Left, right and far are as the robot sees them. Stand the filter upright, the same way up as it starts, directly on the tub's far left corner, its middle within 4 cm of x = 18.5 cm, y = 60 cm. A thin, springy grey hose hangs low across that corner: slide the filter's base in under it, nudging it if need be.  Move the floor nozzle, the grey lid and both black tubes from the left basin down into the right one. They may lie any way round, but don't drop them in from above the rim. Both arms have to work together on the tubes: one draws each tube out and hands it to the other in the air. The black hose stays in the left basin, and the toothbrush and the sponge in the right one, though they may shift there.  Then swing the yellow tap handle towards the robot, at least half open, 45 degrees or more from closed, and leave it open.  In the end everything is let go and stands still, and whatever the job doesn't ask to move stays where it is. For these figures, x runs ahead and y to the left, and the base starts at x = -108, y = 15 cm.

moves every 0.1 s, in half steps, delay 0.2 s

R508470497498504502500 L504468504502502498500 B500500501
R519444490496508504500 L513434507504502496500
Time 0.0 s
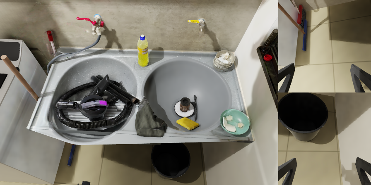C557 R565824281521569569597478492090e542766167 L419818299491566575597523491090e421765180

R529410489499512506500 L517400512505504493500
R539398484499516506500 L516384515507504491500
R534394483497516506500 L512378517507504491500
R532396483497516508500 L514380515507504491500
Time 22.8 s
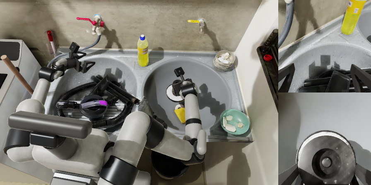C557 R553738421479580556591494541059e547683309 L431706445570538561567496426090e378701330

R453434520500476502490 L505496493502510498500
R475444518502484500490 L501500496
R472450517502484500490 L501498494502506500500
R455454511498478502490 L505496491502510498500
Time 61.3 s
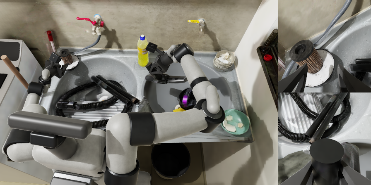C557 R515697412438578505538524589033e551639322 L393714447536534587581534453048e373704315

R544552499491526508490 L534528484500528522500
R538556496491526508490 L532526487500528522500
R527560494491526508490 L530526487500526522500
R521564493491526508490 L533522489500528522500
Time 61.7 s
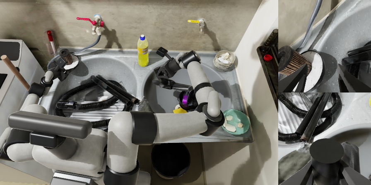C557 R524708412436576513553531579033e552643321 L401721443547541578564545438048e368700316

R513564490493526507490 L535520488500528522500
R506564487493524507490 L531522489500528524500
R501566484491522506490 L532522487502528522500
R498564486491522506490e502544489 L531520489502528522500
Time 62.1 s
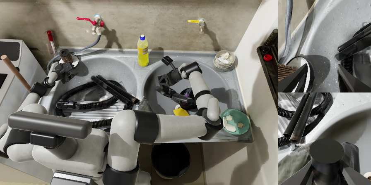C557 R527722410436574520565537566033e553650319 L408726441554549568543554428048e364696318

R496562486493522507490e502546488 L531520489500528522500
R489566484493520509490 L531518489500528522500
R489570480495518509490 L531518489502528522500
R494566485499518506490 L531520489502528522500
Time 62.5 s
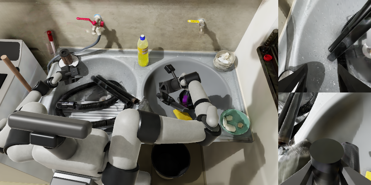C557 R528735408438574527574542553033e553657317 L414731438558558558519559421048e363692323

R503554491513508504490 L531522489500528522500
R507542495525498502490 L531518489500528522500
R517536495534490499490 L531516491502528522500
R526540488536488496490 L531518491501526520500
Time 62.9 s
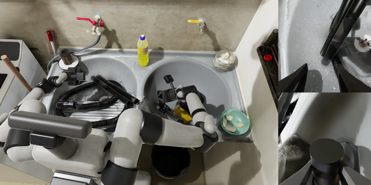C557 R525747406437569535575543551033e553665314 L421737435558568546493560420048e363689328

R513524490520492501490 L521508495500516512500
R510522488514492500490 L521506495500514510500
R510516496522490498490 L521510493500518512500
R507516495522490500490 L525512490500518512500
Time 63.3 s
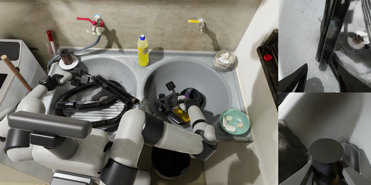C557 R530754404437564544573530561033e553670309 L424740434555574539476558422048e364687332

R501512494512492502490 L515506495501510508500
R499512494510494500490 L514504496501508506500
R499508496514494500490 L513506494499510506500
R499508496514492502490 L515508493499512506500
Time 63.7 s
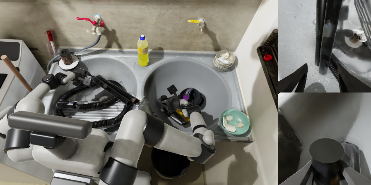C557 R532757403435559548571523567033e552673308 L427742433553577535466557425048e365686334

R501510496512492502490 L515506495499512506500
R501512496512494500490 L515506493499510506500
R497508496512494500490 L513504494499508506500
R495502497506494501490 L510502496501506504500
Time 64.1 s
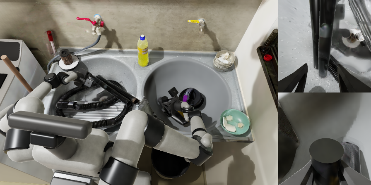C557 R534759403434555552569515571033e550677308 L430744432552580530458554427048e367686336

R491500495 L506500499
R491500495 L506500497
R491500495 L506500497
R491500495 L506500497
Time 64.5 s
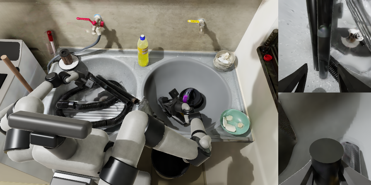C557 R534760403434553553568513572033e550679308 L430744432551581529455554428048e367686337

R491500495 L506500497
R493498495 L504498497
R493498497
R496498499
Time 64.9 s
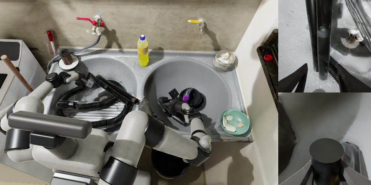C557 R534760403433553552567513573033e550679308 L431744431551581529455554429048e368686337

R496496501
R496496501
R496496501
R496496501
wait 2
R498498500500500500520 L509518507
R500498500500500500520 L521540515
R502498500500502500516 L531550517502498500500
R512502496 L535548519
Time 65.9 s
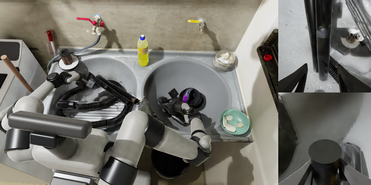C557 R532759403432552551566513574050e550679308 L432749433550582529454553429048e371688339

R510502496 L536546521
R508502499 L536542523
R517490493 L536536521
R524480484 L535532517
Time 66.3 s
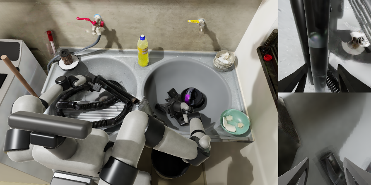C557 R532759403432552552566513574052e550678307 L438760436549582530455553429048e380692343

R535468478 L522514511502500498468
R534462474498500498500 L511498506502500498468
R521464491494496499500 L500500500500500500481
R508468509490492500500 L500500498500500500485
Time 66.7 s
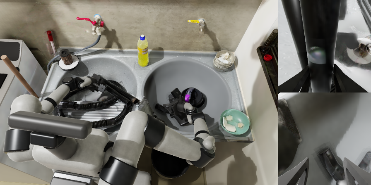C557 R538754400433553552567513573052e552675306 L442764439551581531456555429031e386693346

R488478526490492502500 L501470496500500500485
R479486536492494501500 L503440493500500500485
R481496521494496501500 L500452498
R486496516496496499500 L501452506503496504490
